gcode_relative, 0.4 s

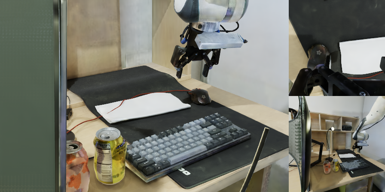R 661 -34 128, 23 1 -97, 16 99 5, 88. Camera -197 609 484, 81 -45 -37, -48 -87 0

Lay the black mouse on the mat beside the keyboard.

G91 G1 X20.8 Y-32.2 Z-7.6 A-0.3 B1.5 C-4.2 S88.3
